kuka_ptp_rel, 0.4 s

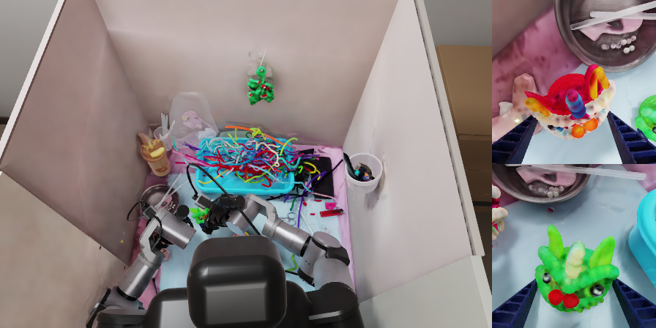R joints -47 -16 52 -70 -44 44 -99, 429 89 21, 32 56 -76, 86 -50 0, 89. L joints -22 24 -26 -110 10 105 12, 350 213 57, 25 23 -94, 68 -73 1, 87. Camera -20 -38 1319, 44 -2 -90, -7 -100 -1

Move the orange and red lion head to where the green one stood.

R: PTP_REL {A1 -0.10, A2 0.06, A3 0.12, A4 0.13, A5 -0.03, A6 -0.06, A7 0.08}
R: GRIP(85.8)
L: GRIP(82.7)
